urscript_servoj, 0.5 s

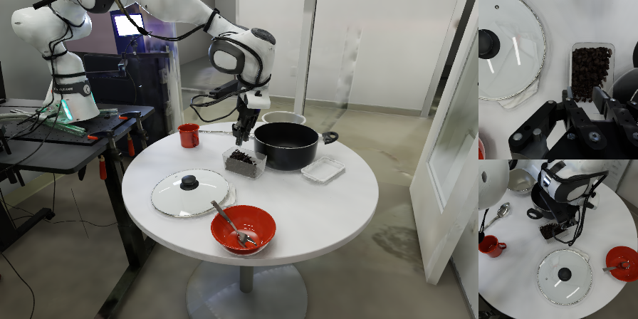R joints -19 57 11 -70 -4 114 11, 686 -116 144, -19 16 -97, 36 93 8, 31. Camera 838 -971 549, -16 86 -48, 98 19 0
servoj([-0.3375, 0.9964, 0.1946, -1.2216, -0.0647, 1.9895, 0.1906])
rq_move(163)

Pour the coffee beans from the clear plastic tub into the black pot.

servoj([-0.3403, 1.1077, 0.1940, -1.0506, -0.0566, 1.9304, 0.1695])
rq_move(162)
